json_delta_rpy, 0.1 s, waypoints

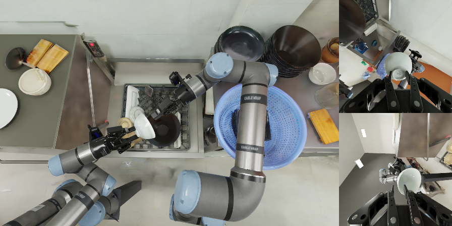R 412 -24 617, -56 80 -19, 11 -15 -98, 32. L 351 65 566, 44 -89 -10, 51 15 85, 45. Camera 229 -89 1268, 29 1 -96, 2 -100 -1

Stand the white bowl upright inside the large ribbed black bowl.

{"right": {"position": {"x": -23.9, "y": 32.8, "z": -7.4}, "rotation": {"roll": -1.0, "pitch": -0.5, "yaw": 0.0}}, "left": {"position": {"x": 0.1, "y": 0.1, "z": 0.1}, "rotation": {"roll": 0.4, "pitch": -0.3, "yaw": 0.2}, "grip": 0.06}}
